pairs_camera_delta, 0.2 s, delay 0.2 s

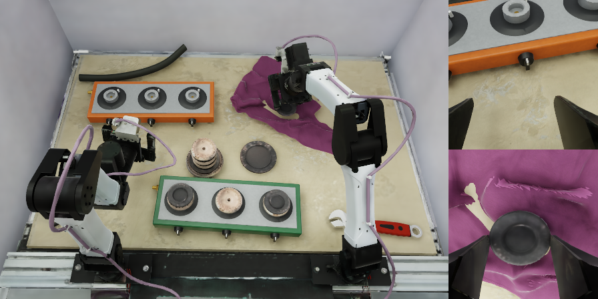R 200 -151 1146, -12 2 99, 97 -21 12, 68. L -256 -40 1044, 14 -74 66, 98 18 -1, 88. Camera 962, 1 -49 -87

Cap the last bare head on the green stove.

R: position x=-4 y=-25 z=-30 rotation rx=+1.9 ry=-1.0 rz=+0.6 grip=-12 | L: position x=+0 y=+0 z=+0
